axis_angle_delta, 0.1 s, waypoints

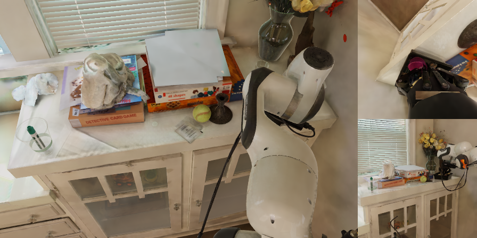R 661 -568 44, 32 -19 -93, 79 60 15, 6. Camera 236 -7 757, 57 -26 -78, -42 -91 0

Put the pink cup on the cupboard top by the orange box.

position: -1.1 1.1 5.0; rotation: 0.08 0.42 0.90 1.1; gripper: 0.0
